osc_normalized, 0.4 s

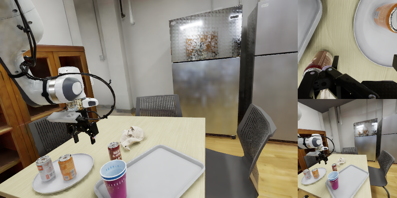R 480 158 150, 0 1 -100, -4 100 1, 86. Camera -20 -358 490, 91 33 -25, 31 -94 -11

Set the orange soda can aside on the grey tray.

[-0.219, 0.297, -0.001, 0.007, -0.004, -0.002, -1.00]
